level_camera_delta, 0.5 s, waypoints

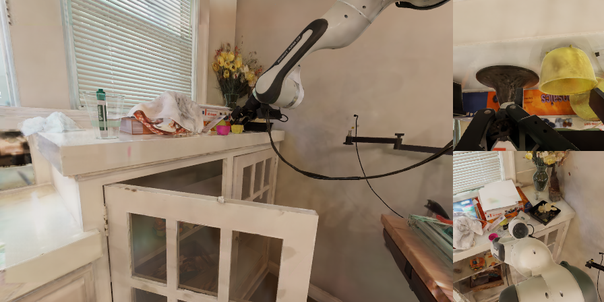R 53 28 874, -48 67 57, -76 1 -66, 74. Camera 73, 1 18 98, 100 -5 0

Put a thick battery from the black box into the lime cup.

R517449476493523495500
